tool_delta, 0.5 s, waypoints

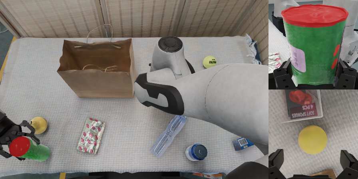R 98 750 320, 0 100 1, -49 0 -87, 85. L -398 715 56, 74 36 -57, -58 -9 -81, 61. Camera 866, 0 92 39, 100 1 0

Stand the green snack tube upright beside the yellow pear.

R500500500500500500501 L512486498506503508499
